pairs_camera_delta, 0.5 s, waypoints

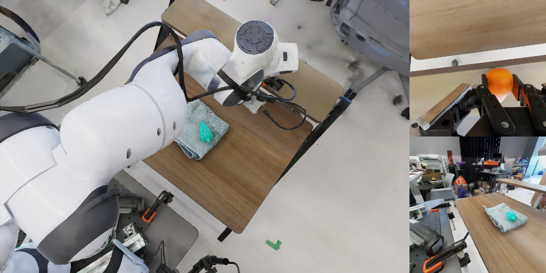R 176 -174 868, 24 3 97, -70 -69 20, 36. Camera 948, 0 -28 -96

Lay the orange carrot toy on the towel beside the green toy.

position x=-196 y=+94 z=+32 rotation rx=-3.9 ry=-10.0 rz=-27.5 grip=-36
